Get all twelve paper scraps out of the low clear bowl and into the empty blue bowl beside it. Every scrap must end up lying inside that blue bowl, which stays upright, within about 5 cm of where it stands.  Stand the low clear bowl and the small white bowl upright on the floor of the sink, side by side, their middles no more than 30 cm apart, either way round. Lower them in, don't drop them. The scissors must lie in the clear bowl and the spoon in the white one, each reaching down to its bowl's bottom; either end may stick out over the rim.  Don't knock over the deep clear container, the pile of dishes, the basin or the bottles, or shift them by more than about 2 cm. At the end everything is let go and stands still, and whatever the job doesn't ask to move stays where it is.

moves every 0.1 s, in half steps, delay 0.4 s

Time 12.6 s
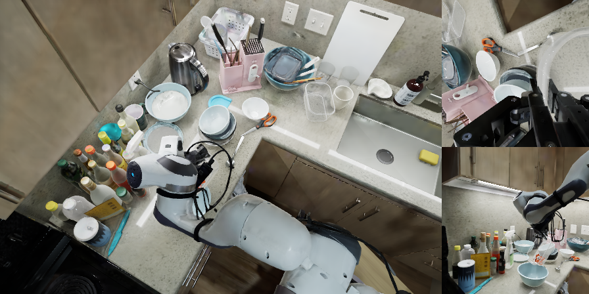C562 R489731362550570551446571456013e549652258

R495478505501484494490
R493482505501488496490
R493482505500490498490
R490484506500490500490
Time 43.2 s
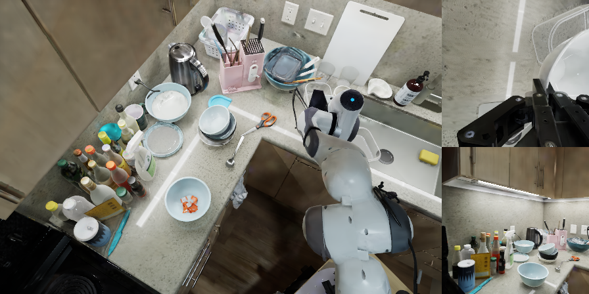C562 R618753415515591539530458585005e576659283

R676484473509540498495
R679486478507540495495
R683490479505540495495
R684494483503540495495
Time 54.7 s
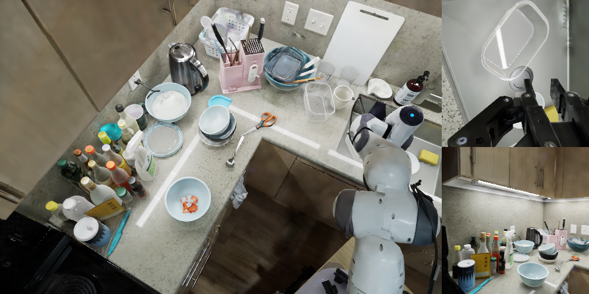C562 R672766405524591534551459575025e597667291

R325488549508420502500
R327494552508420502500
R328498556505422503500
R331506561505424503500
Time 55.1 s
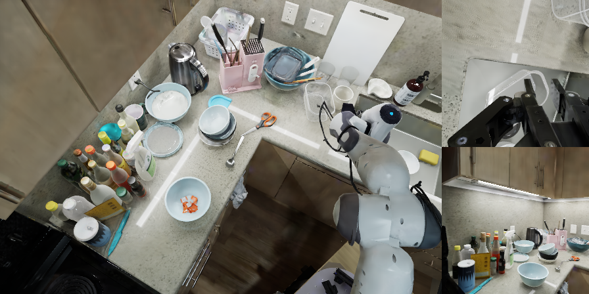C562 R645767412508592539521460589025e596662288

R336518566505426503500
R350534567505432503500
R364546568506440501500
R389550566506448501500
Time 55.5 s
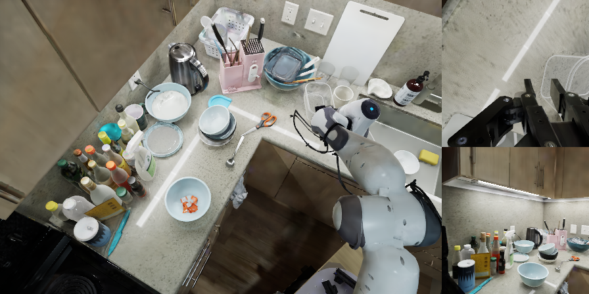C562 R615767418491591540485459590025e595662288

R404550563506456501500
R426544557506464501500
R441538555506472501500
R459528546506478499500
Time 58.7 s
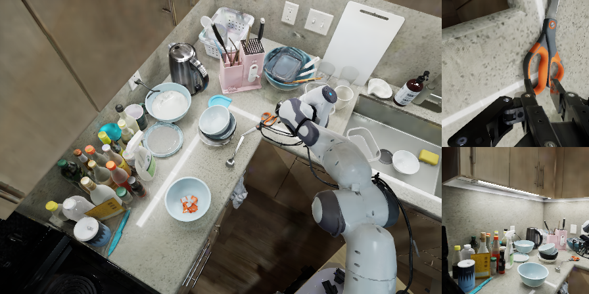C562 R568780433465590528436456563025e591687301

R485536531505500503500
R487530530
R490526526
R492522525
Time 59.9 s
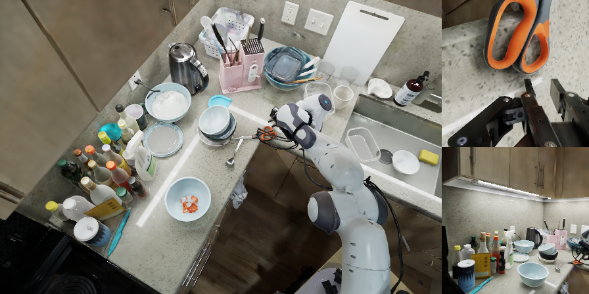C562 R564792436458587528436450559025e592699304

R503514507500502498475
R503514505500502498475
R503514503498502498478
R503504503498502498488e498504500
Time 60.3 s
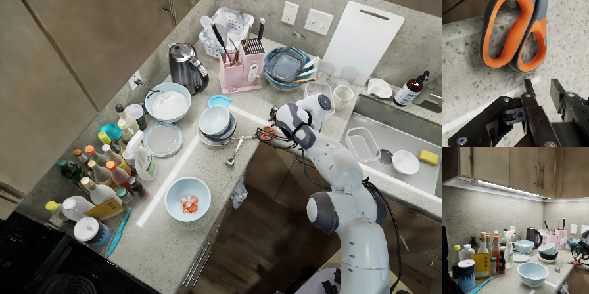C562 R563792437458586528436450558025e591701304

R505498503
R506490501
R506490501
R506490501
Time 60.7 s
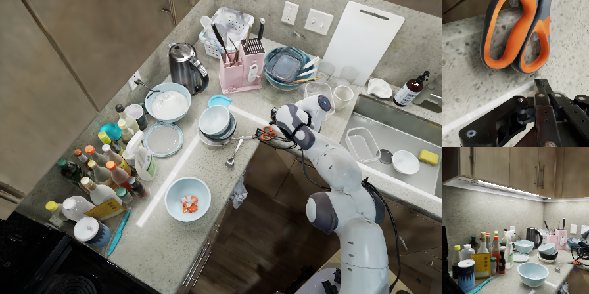C562 R563793437458586528436450559001e591702304

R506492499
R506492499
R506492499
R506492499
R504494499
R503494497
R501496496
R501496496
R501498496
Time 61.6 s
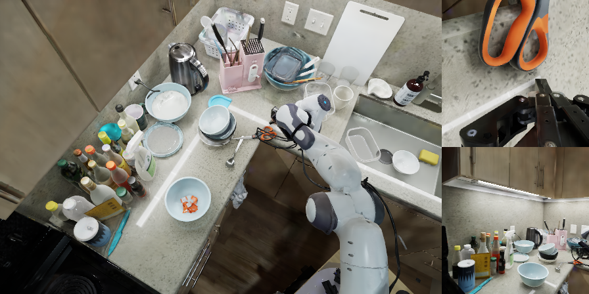C562 R564793438459586529437450559000e591702304

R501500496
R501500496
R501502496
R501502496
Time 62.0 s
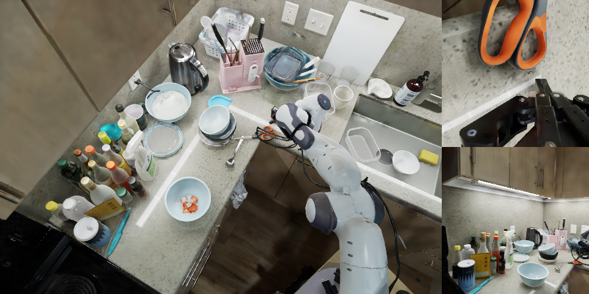C562 R564792438459587529437450559000e591702304

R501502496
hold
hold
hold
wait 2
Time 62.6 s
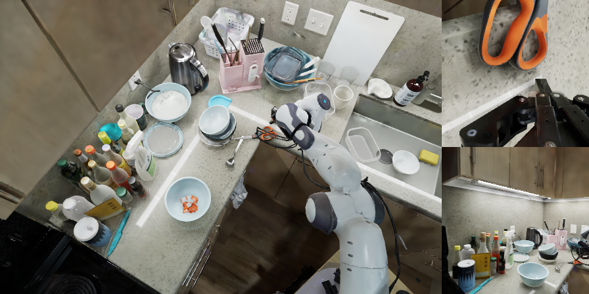C562 R564792437459587528436451559000e591702304

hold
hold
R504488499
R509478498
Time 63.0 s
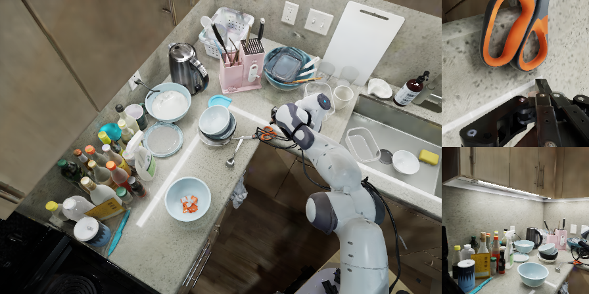C562 R564792437459587528436451559000e591701304

R517456487500502502514
R523438479499504504509
R523436460492508508511
R518442445487514513500
R506458426479522520509
R498472409474526525500
R492482406472528526507
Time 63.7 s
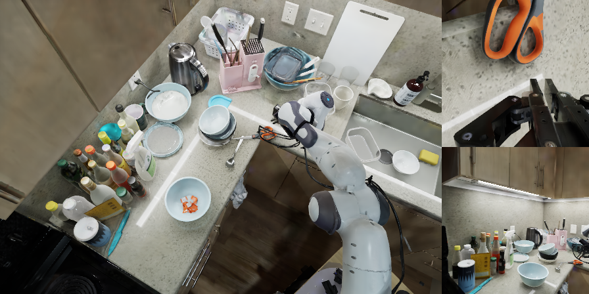C562 R566787436460587528437451560010e592696303

R490484406472528526500
R490482418476524523505
R487482430479520522500
R485482449486516517500
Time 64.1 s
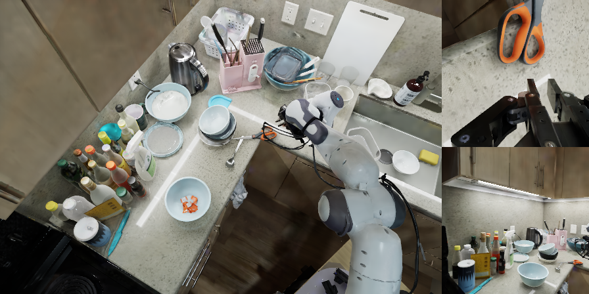C562 R570782428457587525447454571018e595684300

R485482464490512516500
R483484482495508513500
R483486492498504510500
R484488500500502508500
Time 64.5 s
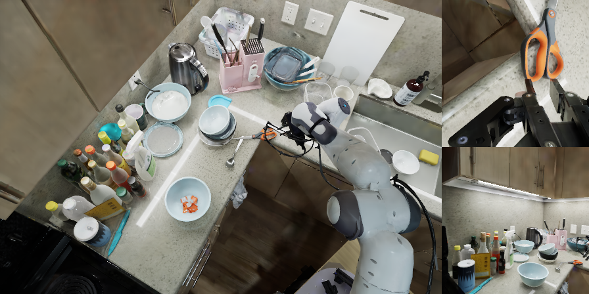C562 R571781417453586520459459582024e597675296

R482488506500502508500
R484488509500502508500
R484488509502502509500
R488488510502502509500
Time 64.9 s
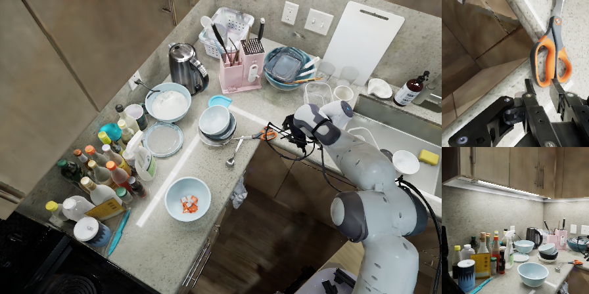C562 R571781412451586518463461584024e597671294

R492492508
R498496508
R499498506
R499500504
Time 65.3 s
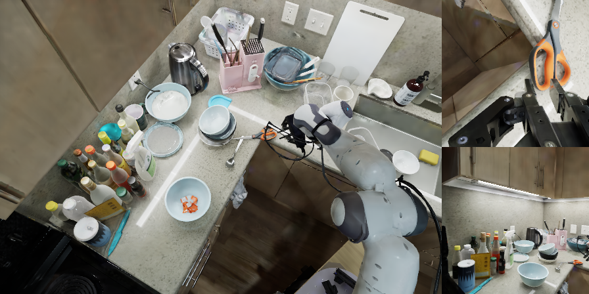C562 R569780412450585518465461585024e597671294

R499500504
R499502504
R501502504
R502504502
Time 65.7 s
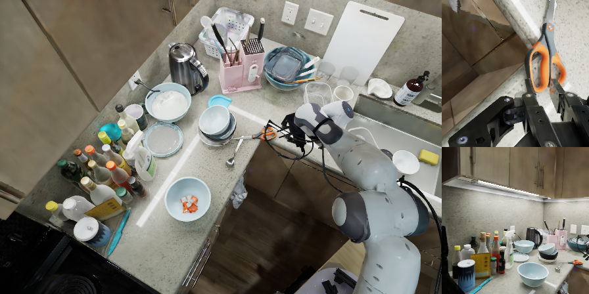C562 R569779413448583519467460585024e598671294

R502504502
R502504502
R500504502
R500504502
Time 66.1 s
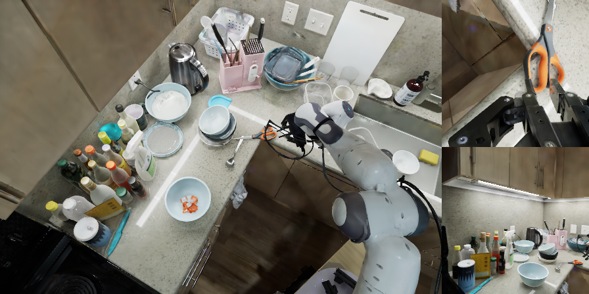C562 R569778413448583519466459585024e598671294

R500504502
R500504502
R500504502
hold
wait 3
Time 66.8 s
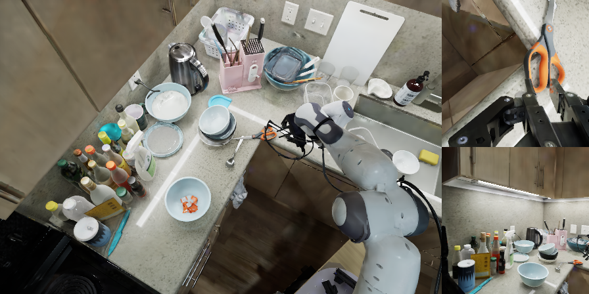C562 R569779413448583519466459585024e598671294

hold
R485516501500498498500
R471532502
R464544504
R465550511
R472548516
R479540520
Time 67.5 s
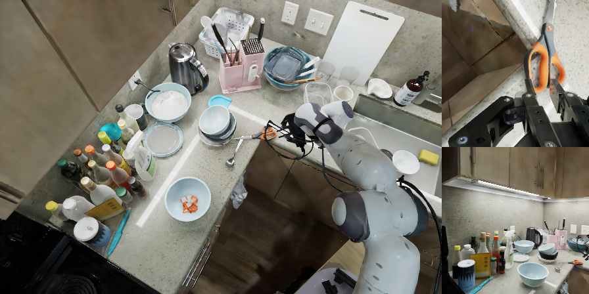C562 R568780413448583519465459585024e598672294

R483532521
R487526520
R490522518
R492520517
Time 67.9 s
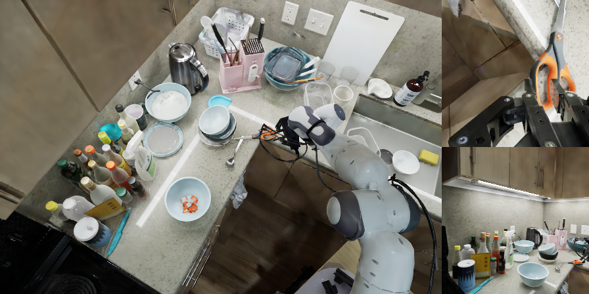C562 R563786412447583516464460584024e596675296

R492520517
R493522515
R493518515
R495512513
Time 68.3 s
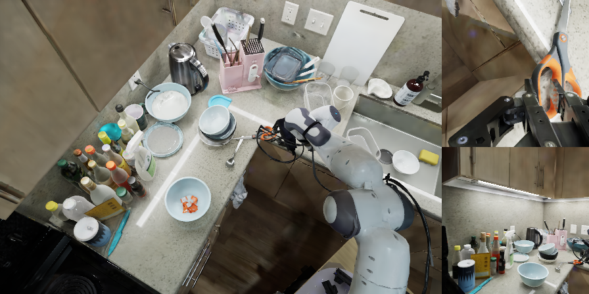C562 R561790413447583516464460584024e595679298

R497508512
R499506512
R500506510
R500506510503504497476
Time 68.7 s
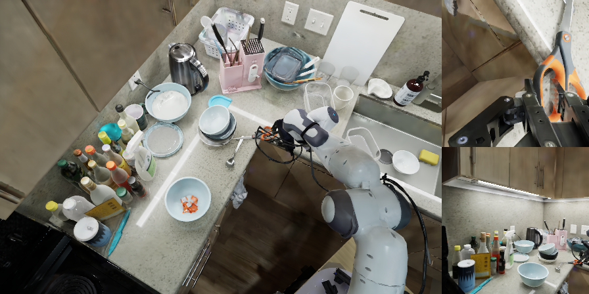C562 R560792414447583516464460584024e595681299

R502506511503504497476
R502506509503504497479
R502506502500502498488
R502506498498500500489
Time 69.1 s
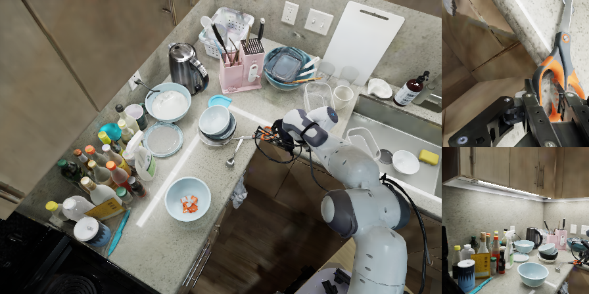C562 R559792414447583517464460584022e595681299

R503506497496500499489
R503506497
R501506494
R501506494
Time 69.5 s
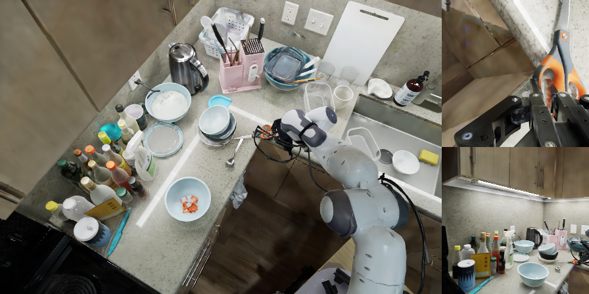C562 R559792416448583519464458584011e594681299

R502506492
R502506492
R502506492
R502506492
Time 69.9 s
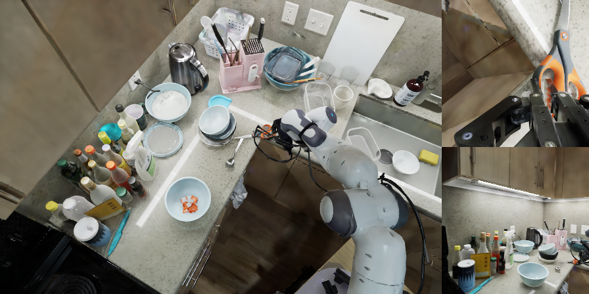C562 R559792416448583519465458584011e594681299

R502506492
R502506492
R502506492
R502506492
R502506492
R504494491
R506480489
R511452486
R516426485
R518382482497502497490
R517346477497504497490
R521326470495508497490
R521322460493510496490
R544350450491514494490
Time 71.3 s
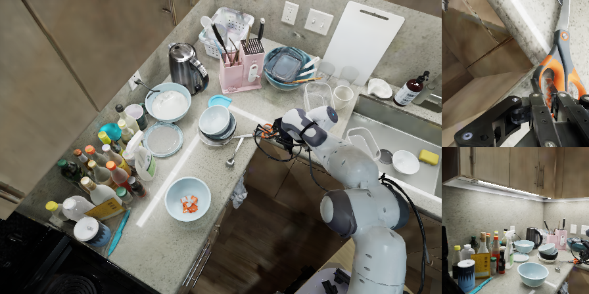C562 R561790417449583520466459584011e594680298

R561378446490518492490
R599420440488526489490
R626450438488530489490
R655470436487538487490
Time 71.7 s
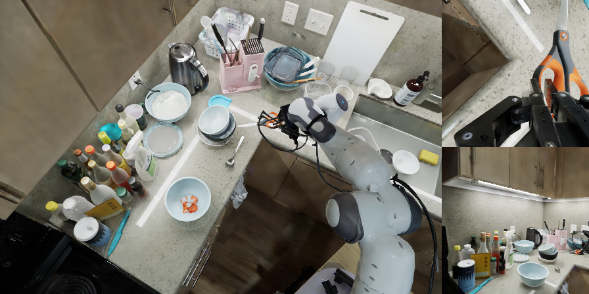C562 R564769419450584523470458586011e594670293

R674478436489542485490
R685478441489546485490
R687476441491548486490
R685476443491548486490
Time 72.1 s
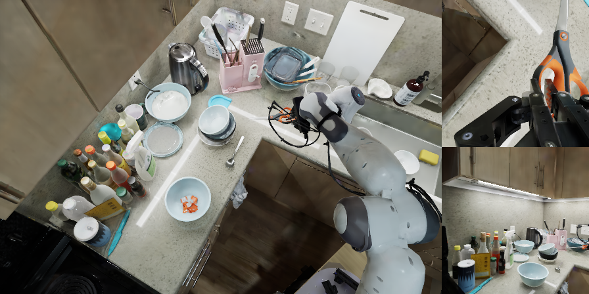C562 R578759416458587527481463591011e595662287

R682476444493548486490
R680476446493548486490
R679476450493548486490
R679476451493548486490
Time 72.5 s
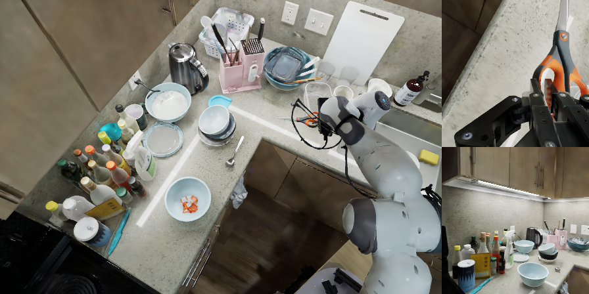C562 R607759412471591530501469595011e599658284

R678478453493546486490
R681484460493546486490
R683490467495546487490
R679512476495546487490
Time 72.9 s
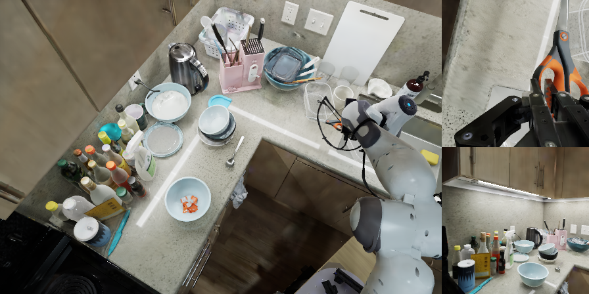C562 R636759406487594531522472593011e602657283

R674534483493546486490e531562544
R649564494494540489490e531578554
R626586503494536489490
R591606514496528491490
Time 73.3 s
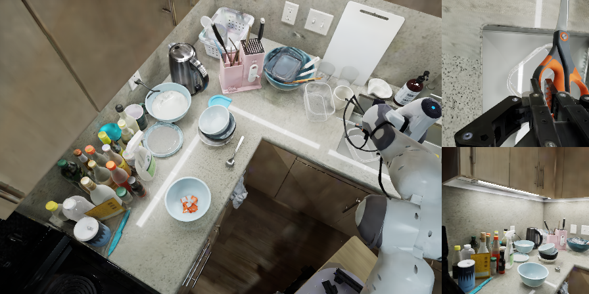C562 R664757400501596530543473586011e606658283

R571618524499524494490
R549616527501518496490
R537608527502514498490
R527588524504510499490
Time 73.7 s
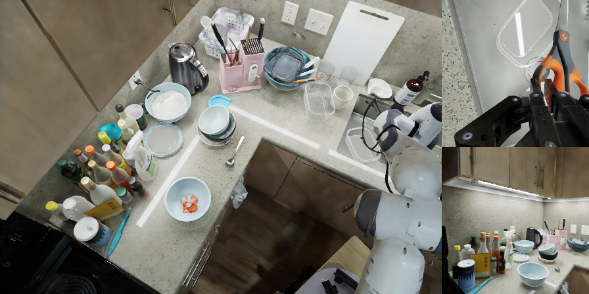C562 R686767396513596524558473577011e610668289

R521568523506508501490
R518542520506506501490
R515524516505506503490
R513506513505504503490
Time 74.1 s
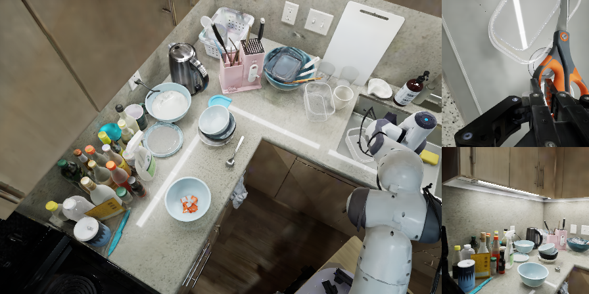C562 R692786398519596519563473572011e612682296

R510494508505504503490
R511488506505502503490
R510488502505502505490
R510488502505502505490
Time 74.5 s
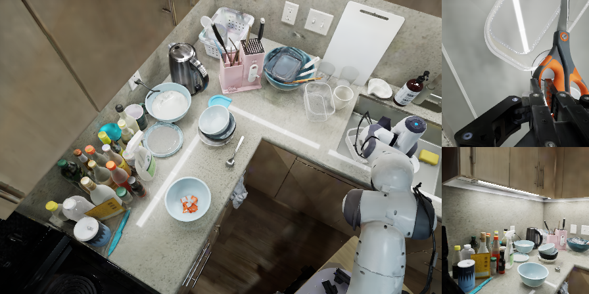C562 R693795400521596519565472571011e614690299

R508490500505502505490
R506492499505502505490
R500494500
R496496501
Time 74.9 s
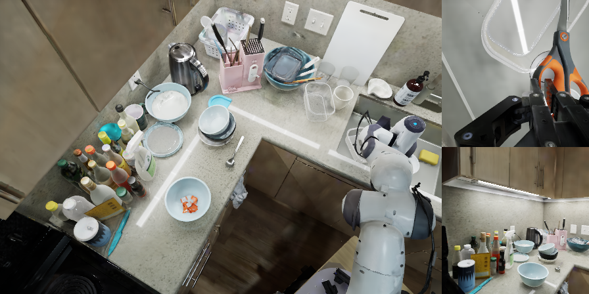C562 R694796401521596519565471570011e614691299

R492494500
R492494500
R494494499
R497494497
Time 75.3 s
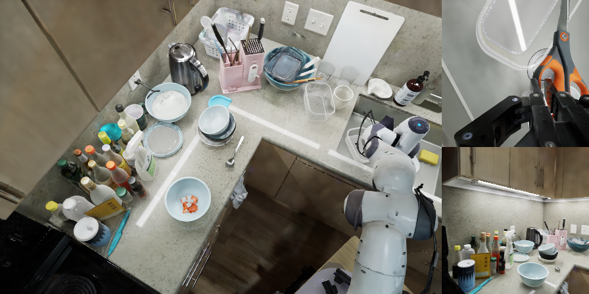C562 R695795401521596520567471569011e615691299

R499496494
R499500494
R500502492
R497502493
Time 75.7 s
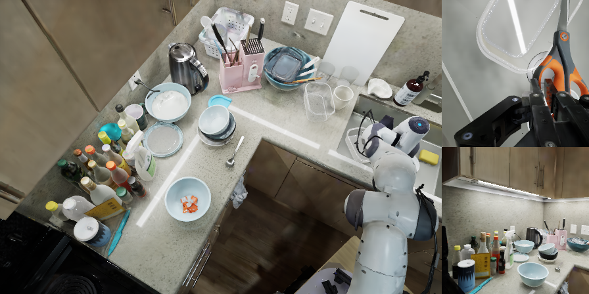C562 R695795401519596522566471569011e616691299

R497502495
hold
hold
hold
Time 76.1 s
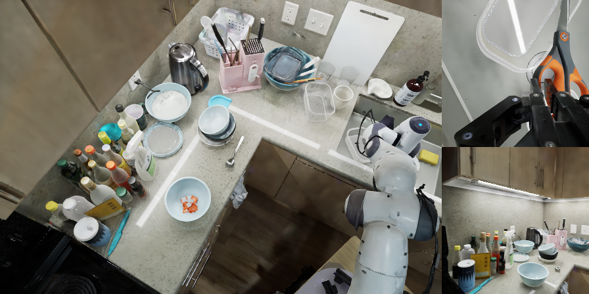C562 R695795401519596522566471569011e616690299

hold
hold
R500522502
R497546503500502498490
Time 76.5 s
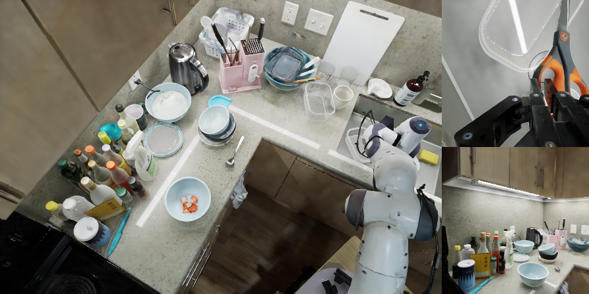C562 R694795401519596521566472569011e616690299

R497564505
R500572508
R504570511501504496490
R507560514501504494490
R509548516501504494490
R510534519501504496490
R508528520
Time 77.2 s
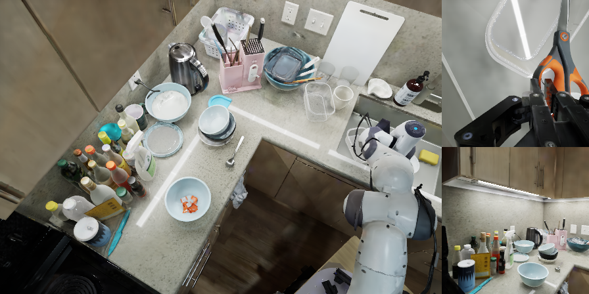C562 R693801400519596521567472569011e615692299

R508528520
R510530519
R511532517
R511534517503504497490
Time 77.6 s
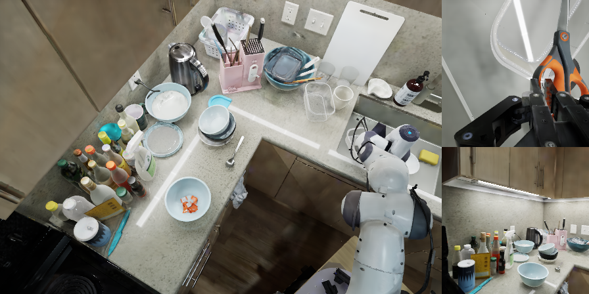C562 R692807399520596521566472569011e615696300

R513528517503504497490
R511524515502504498490
R511518517
R511514517
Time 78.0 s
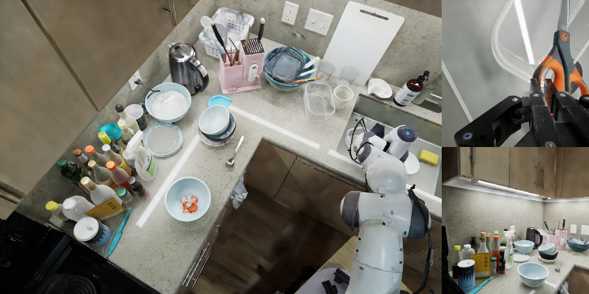C562 R692809400520596521566472570011e616698300

R511514517502506498514
R511514515502506498510
R509512514502504498510
R507506514
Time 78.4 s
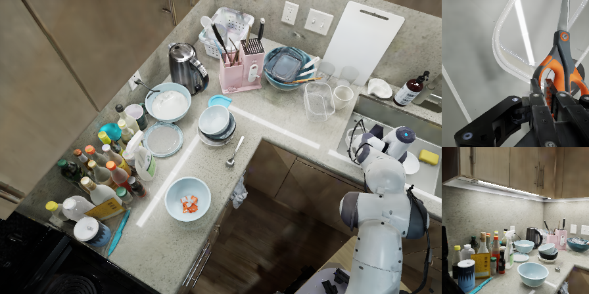C562 R692811400520596521566471570011e616699301

R506500511
R502494509
R501494504
R500494500
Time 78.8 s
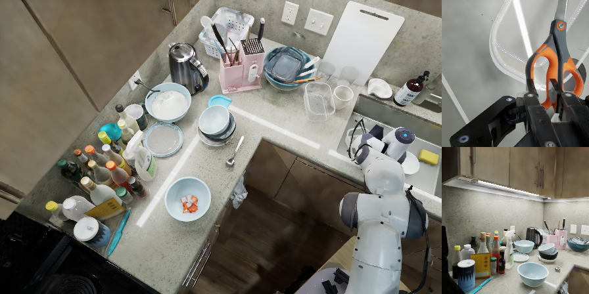C562 R693813400520596521567471568020e616701301

R498496498
R499498496
R497500495
R497500495
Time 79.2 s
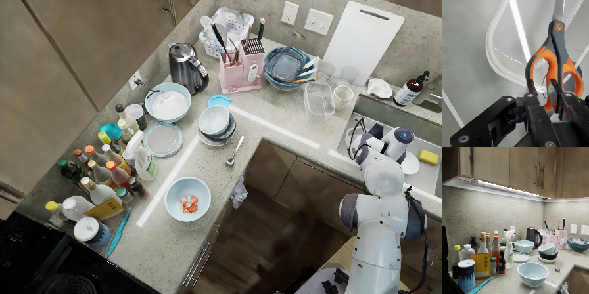C562 R694813402521595522567470567020e617703301

R497500495
R497500495
R497500495
R497500495
R497500495
R497500495
R497500495
R497500495
R497498497
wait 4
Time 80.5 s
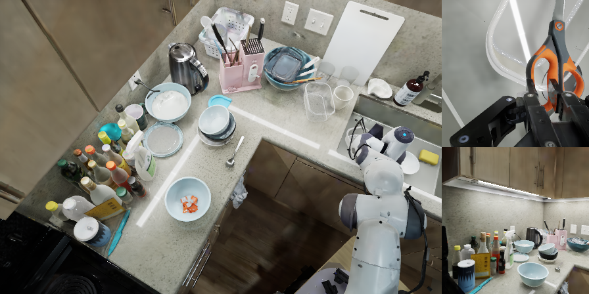C562 R694813402521595522567470568020e617703301

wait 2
R497484495
R493472492
R490448490
R485426486
R487396487
R487374487
R488348487
R488330487
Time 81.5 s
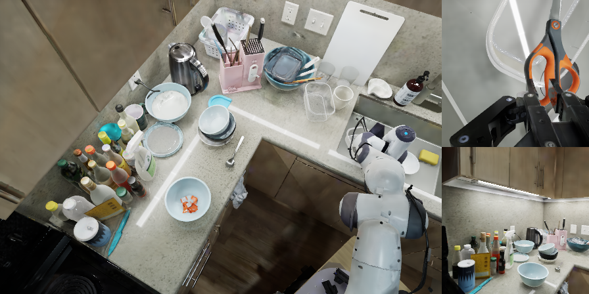C562 R693809401522595522567469567020e615699301

R474336488497492503500
R458348487497486505500
R426382490496478509500
R403410493495470511500
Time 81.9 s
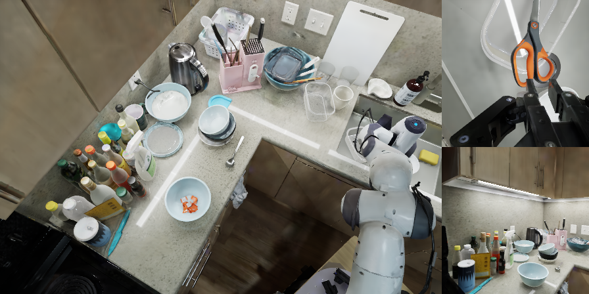C562 R692790402521595522568469566020e612687298

R366448497497462516500
R338476501498454520500
R317494503499450524500
R308502505500448527500
